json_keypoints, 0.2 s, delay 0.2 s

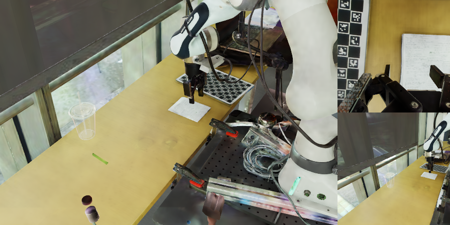R 519 -273 32, -21 10 -97, 0 99 10, 73. Camera -76 817 936, 44 -65 -62, -83 -56 0
{"arm": {"points": [544.5, -285.6, 148.5, 519.0, -319.7, 27.1, 518.8, -227.2, 36.7]}}

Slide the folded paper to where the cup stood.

{"arm": {"points": [544.5, -285.2, 140.2, 518.8, -299.5, 20.8, 519.2, -246.2, 26.3]}}
